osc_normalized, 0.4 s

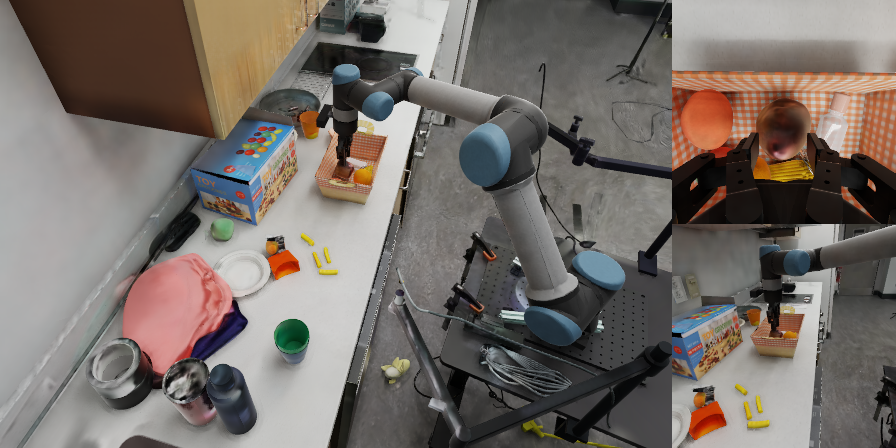R 774 -48 286, -1 0 -100, 35 -94 -1, 43. Camera 141 890 1188, 39 -55 -73, -81 -58 0

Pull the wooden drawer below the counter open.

[-0.002, -0.001, 0.147, -0.012, -0.004, 0.000, 0.58]
